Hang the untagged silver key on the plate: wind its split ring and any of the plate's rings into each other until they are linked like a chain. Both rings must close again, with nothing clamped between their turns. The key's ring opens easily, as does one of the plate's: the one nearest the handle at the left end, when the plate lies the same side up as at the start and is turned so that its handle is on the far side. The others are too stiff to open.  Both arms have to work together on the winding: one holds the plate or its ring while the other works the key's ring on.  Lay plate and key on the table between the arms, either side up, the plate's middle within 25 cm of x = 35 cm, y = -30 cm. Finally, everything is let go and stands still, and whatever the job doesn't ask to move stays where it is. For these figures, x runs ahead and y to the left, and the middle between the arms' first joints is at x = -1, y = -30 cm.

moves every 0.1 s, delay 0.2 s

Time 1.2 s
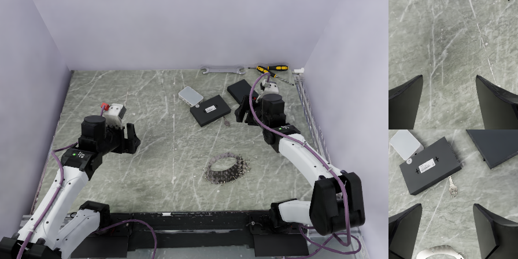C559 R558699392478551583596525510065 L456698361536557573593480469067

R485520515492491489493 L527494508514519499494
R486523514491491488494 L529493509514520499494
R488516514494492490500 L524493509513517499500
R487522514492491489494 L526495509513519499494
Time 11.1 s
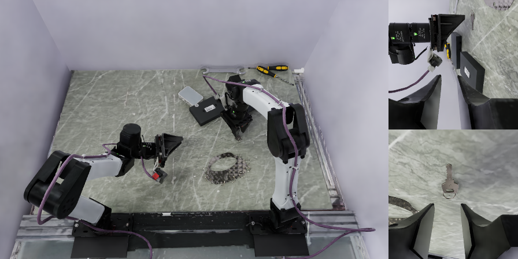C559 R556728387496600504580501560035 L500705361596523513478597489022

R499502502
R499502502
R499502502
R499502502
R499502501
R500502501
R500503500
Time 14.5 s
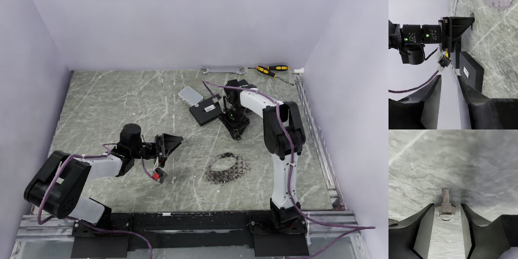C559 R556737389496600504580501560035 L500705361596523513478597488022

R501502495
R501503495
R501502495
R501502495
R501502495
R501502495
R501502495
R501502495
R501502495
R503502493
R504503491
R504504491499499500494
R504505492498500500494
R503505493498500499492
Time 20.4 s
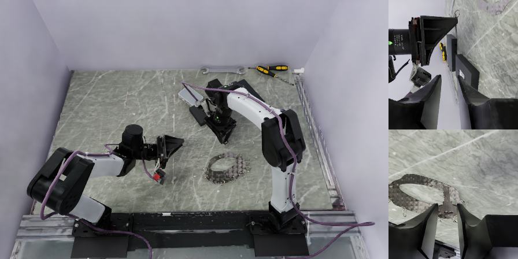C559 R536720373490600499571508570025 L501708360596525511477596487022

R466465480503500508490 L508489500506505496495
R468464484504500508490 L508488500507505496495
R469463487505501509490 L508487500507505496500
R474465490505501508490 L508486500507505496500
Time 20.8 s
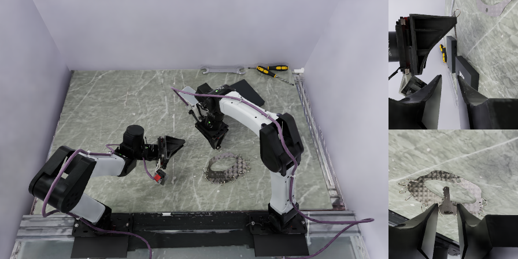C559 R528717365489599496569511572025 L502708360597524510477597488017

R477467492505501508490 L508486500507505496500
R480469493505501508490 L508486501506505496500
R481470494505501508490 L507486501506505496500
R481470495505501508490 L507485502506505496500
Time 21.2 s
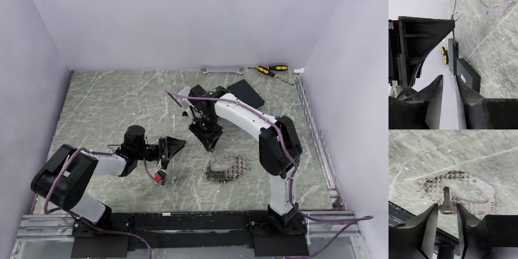C559 R523715362487599496567512573025 L503709360597524508477597489017

R482470496505501508490 L507484502507505496500
R484471498505501507490 L507484502507504496500
R485471498505501507490 L507484503507504496500
R485471497505501507490 L508484503507504496500
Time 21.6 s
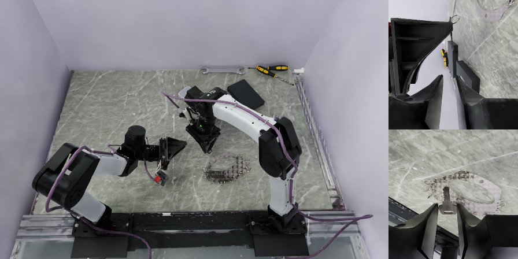C559 R521714360485599496567513573025 L503709359597523507477597489017

R485472497505501507490 L507486503506504497500
R486472498505501507490 L505490501504503498500
R488473500505501507490 L502495500502502499500
R489473501505501507490 L501497500
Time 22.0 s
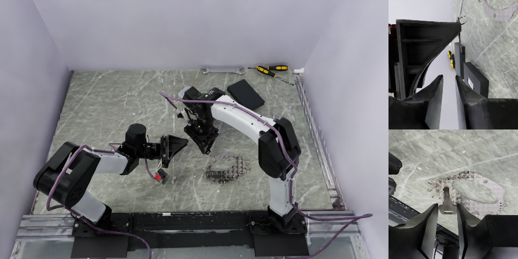C559 R519713359485599495566513574025 L505706360598521505480598495017

R490474502505501507490 L501497500
R490474502505501507490 L501497500
R491476501505501506490 L501498500
R494483500503501504490
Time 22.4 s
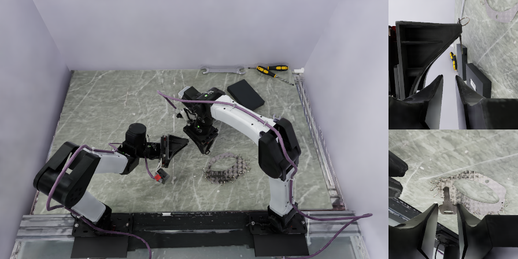C559 R518710359483599497566514574025 L505705360598520504480598496017

R498494499
R500503500
R502507500
R501507501
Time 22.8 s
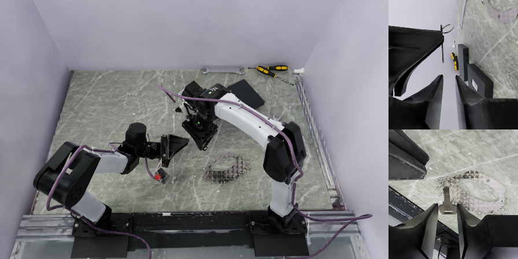C559 R517704359479598500566514574025 L505705360598520504480598496017

R501506501
R501506501
R501506501
R501506501
R501506501
R501504500
R500502500
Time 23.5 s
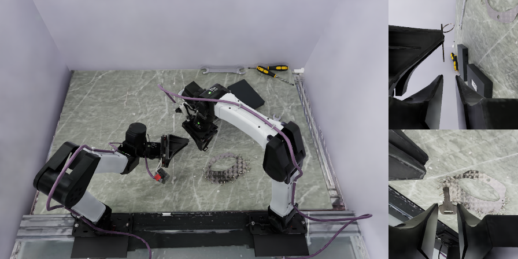C559 R517705358479598500566514573025 L505705360598520504480598496017

hold
hold
L507499500500500497500
L513499500500500494500
L512499500500499494500
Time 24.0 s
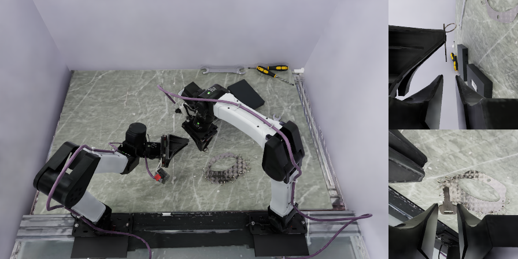C559 R517706358480598499566514573025 L505705360598520504480598496017

L511498502501498494500
L508495504502497494500
L507497505501496495500
L507500504500496497500
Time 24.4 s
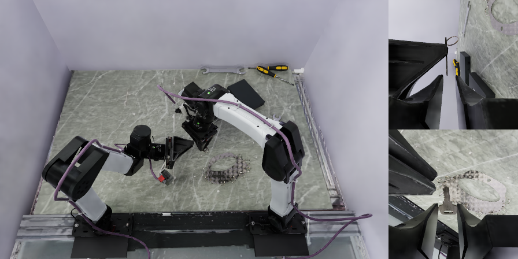C559 R517706358480598499566514573025 L510705358599515500485599497017

L506499505500496498500
L507498505501496498500
L504499507500495499500
L504499508500495499500
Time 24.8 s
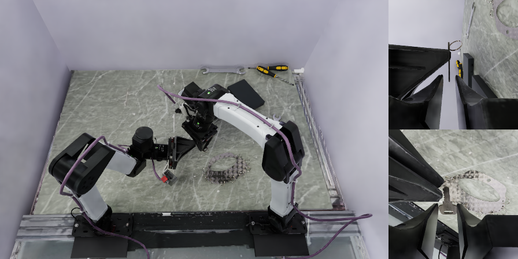C559 R517706358480598499566514573025 L513705358599513500487599497017

L503498508501495499500
L502498508501496499500
L501499507501496499500
L499499507500496499500
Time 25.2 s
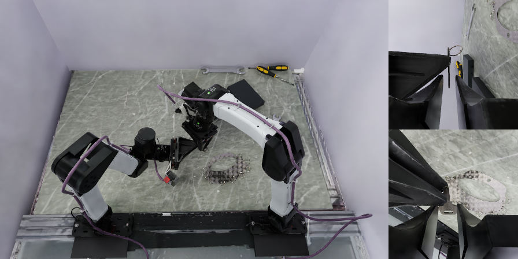C559 R517706358480598499566514573025 L515706358599513501487599496017

L499499506500496499500
L499498506500496499500
L499499506500496499500
L499499505500497499500
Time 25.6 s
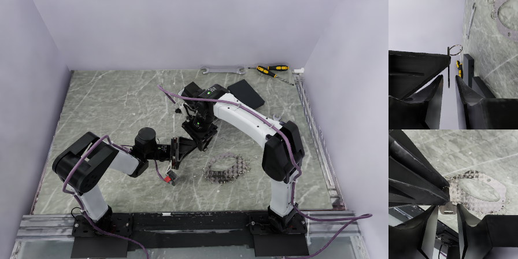C559 R517706358480598499566514573025 L515706359599513501487599496017

L499500504
hold
hold
hold
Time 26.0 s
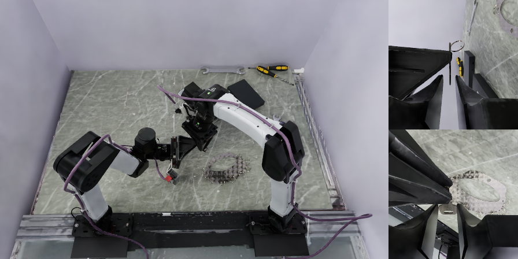C559 R517706358480598499566514573025 L515705360599512504488599496017

hold
hold
L500502499500500501484
L500503499500500501484
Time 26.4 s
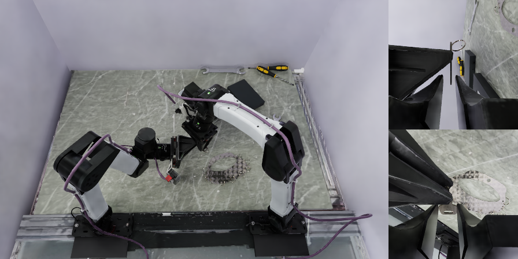C559 R517706358480598499566514573025 L515705360599512504489599496017

L500503499500500501491
hold
hold
hold
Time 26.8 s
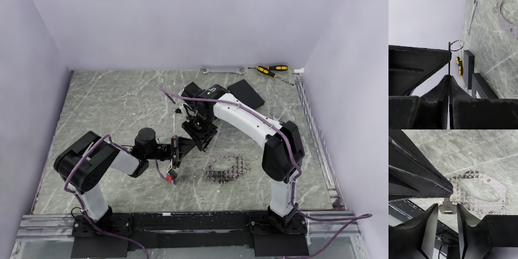C559 R517706358480598499566514573025 L514706360599512504488599496001

L498501501
L496500503
L496500502
L498500501
L498500501
L498500501
L498500501
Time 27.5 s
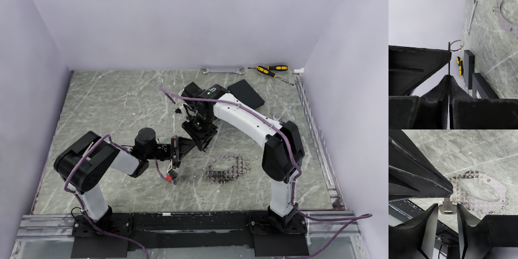C559 R517706358480598499566514573025 L514706360599512504488599496001

L498500501
L498500501
L498500501
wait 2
R502500499
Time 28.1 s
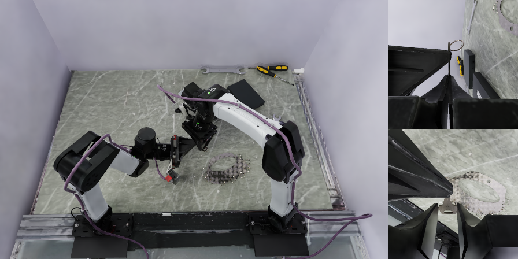C559 R516706359479598500566514573025 L514706360599512504488599497001

R502500498
R502500498
R502500498499500500514
R502500498
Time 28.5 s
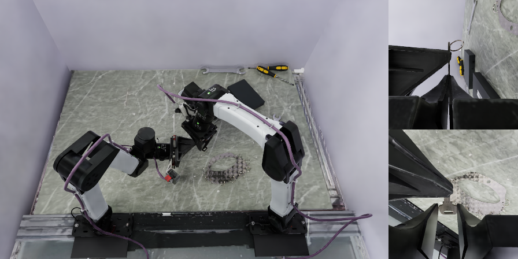C559 R516706359479598500566514573025 L514706360599512504488599497001

R502500499499500500496
R501499499500500500487 L501498499
R500499500501500500490 L501496499
L501496499
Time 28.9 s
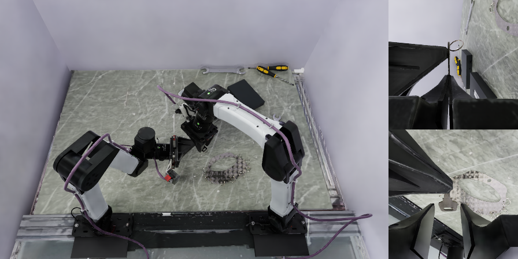C559 R517706358480598499567514573023 L514707360599513504487599495001

L501496499
L501496499
R500495500500500501508 L501496500
R501492499500500501508 L501496500
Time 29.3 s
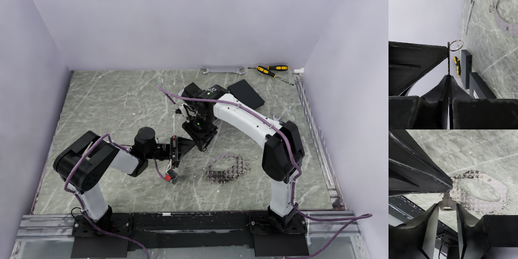C559 R517706358480598499567514573023 L514707360599513504487599495001

R505486498501499503507 L501496499
R509480498503498506500 L501497499
R517476500506497513500
R523472502508496519500
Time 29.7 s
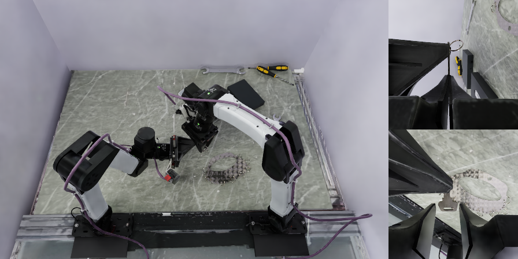C559 R518706358480598498566515574032 L514706360599512504488599496001

R525471506510494525500 L500502500
R520472511512492528500 L500503500
R512477510513490530500 L500502500
R505481508514489530500 L500502500
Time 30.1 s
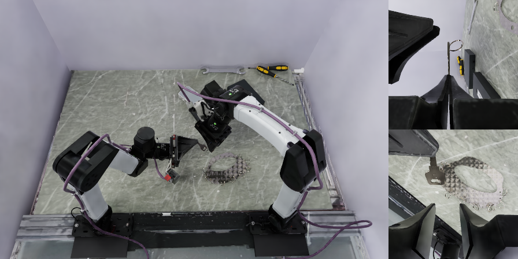C559 R529700356465594502563521575032 L514705360599512504488599497002

R494482505514489531500 L496498499501500499500
R486481504515488532500 L493493499502500498500
R481479504515488532500 L489486496505501497500
R479479503516489532500 L486481494506502496500
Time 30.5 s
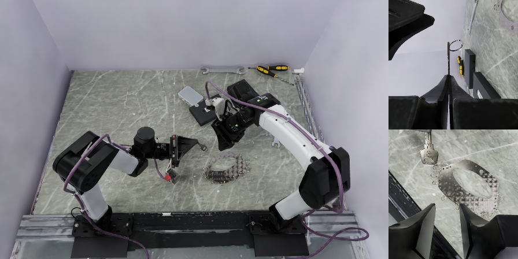C559 R534698356444583507553529580032 L514705361599511504489599497002

R480478503516489533500 L481478492507502495500
R480477503516490533500 L480477492508503494500
R481474504517490533495 L480477490508503494500
R481473504517490533495 L480476490508504494500
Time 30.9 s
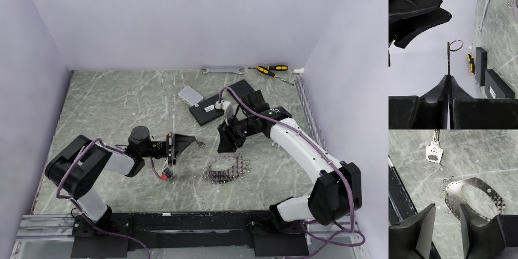C559 R531697353425566509540534585032 L510697360600506505494600505002

R482472502517489533495 L481477489508504494500
R483471502517489533500 L481478490507503494500
R484470501517490533500 L483483491505503495500
R485469500517490533500 L485486492504503496500
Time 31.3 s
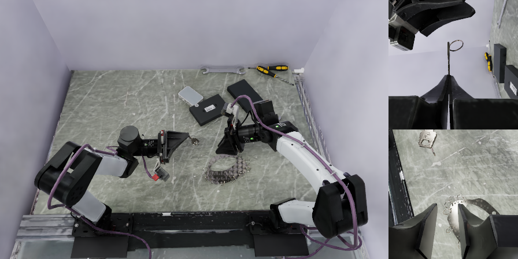C559 R529696352410543509526534590027 L505688358600498503501599515002

R482468499517490532500 L489491494502502497500
R480466500518490531500 L491495495
R478466502517491526500 L494501496
R479469502515492522500 L495504498
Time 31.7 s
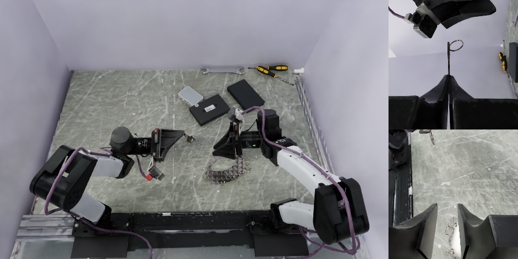C559 R525695351402518507513532594027 L502683356600493499507598521002

R480474501513493517500 L495506500
R482476499512494514500 L496508501497500501500
R486476499512496512500 L496508501497499501500
R488481499510497510500 L497507501
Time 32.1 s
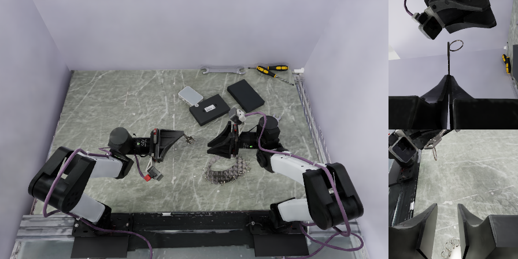C559 R520692352400502503504527596027 L501682355600493499507598521002

R488486499508498509500 L498507500
R489488499506498507500 L499505501
R492490500505499506500 L500503501
R496490502504500504500 L500502501
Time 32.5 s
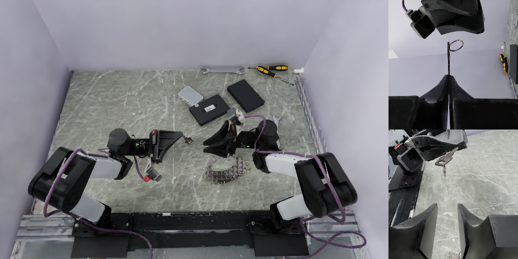C559 R517690351400495499498522598027 L500683355600493499507598519002

R497492503504501503500 L501502501
R498494503503501502500 L501502501
R498495503502501502500
R498496503
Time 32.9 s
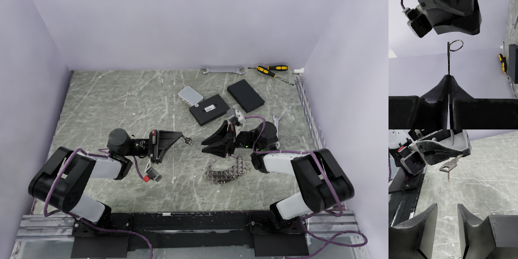C559 R517688350400493499497519598027 L500684355600494500506598519002

R498497502
R498498502
R499498501
R500499501
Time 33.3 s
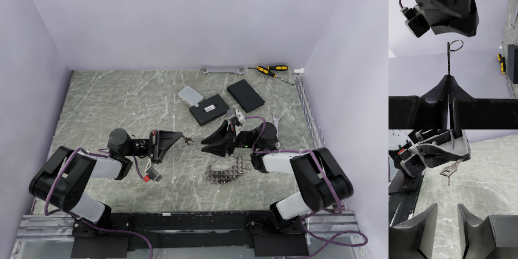C559 R516688351400492499498518598027 L500684355600494500506598519002

hold
hold
R494498501500500498489
R490497501500499496489
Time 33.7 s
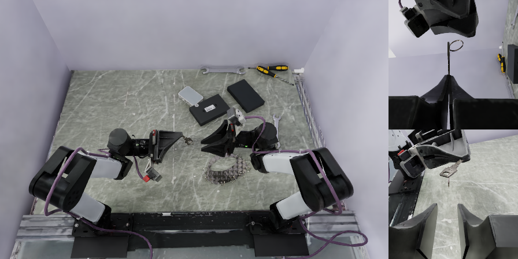C559 R516688351400492499498518598027 L500684355600494500506598519002

R489496502500499495492
R490494503502500495500
R492495503502500495500
R491497501501500495500
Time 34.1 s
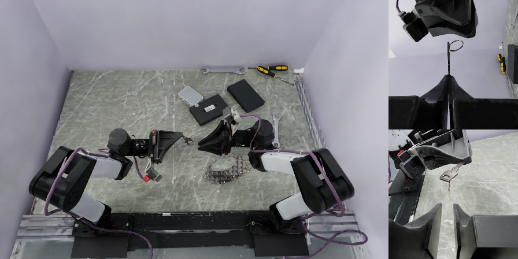C559 R513687351400495498497520598016 L500684355600494500506598519002

R492497501501500495500
R493496501502500495500
R494494501502500496500
R496494501503499497500
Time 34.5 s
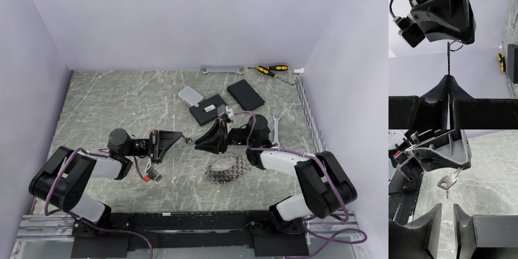C559 R510687351400500498498521598016 L500684356600494500506598519002

R498495499503499498500
R500495499
R500494498503499500500
R500492498503499501500
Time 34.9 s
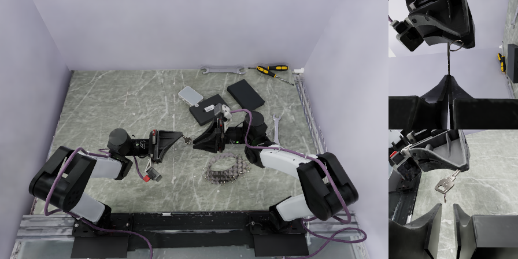C559 R509688352400503498499521598016 L500684356600494500506598519002

R500491498504499501500
R500491498503499501500
R500493499503499501500
R500497499
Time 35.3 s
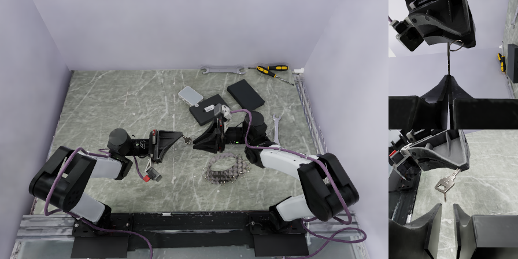C559 R509687352400502498499520598016 L500684356600494500506598519002

hold
R500502499
R500502499
hold
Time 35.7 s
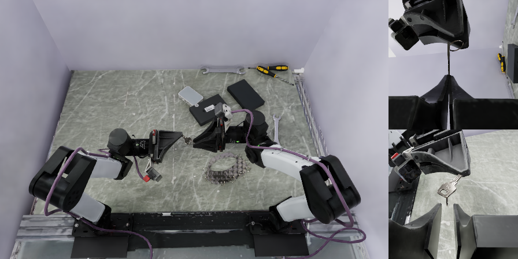C559 R509685352400502498499518598016 L500684356600494500506598519002

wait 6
R499502500
R498503500
R498503500499500500493
R499502500500500500493
R499500500500500500494
hold
hold
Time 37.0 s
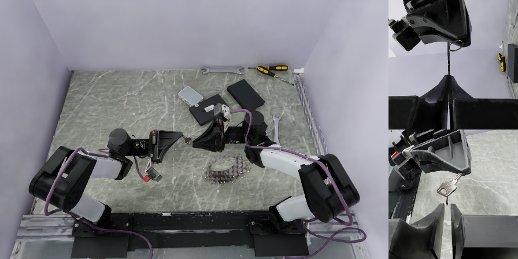C559 R509686351400502498498519598008 L500684356600494500506598519002

hold
hold
hold
R500499500500500500492
R500499500500500500492
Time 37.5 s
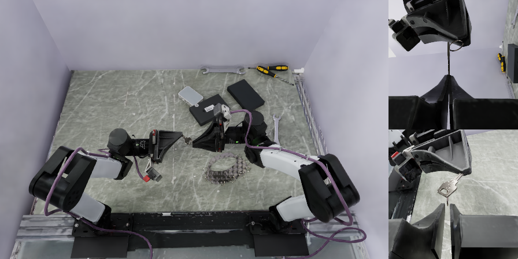C559 R509686351400502498498519598007 L500684356600494500506598519002

hold
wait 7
R500500500500500500514
R500500500500500500506
R500499500500500500505
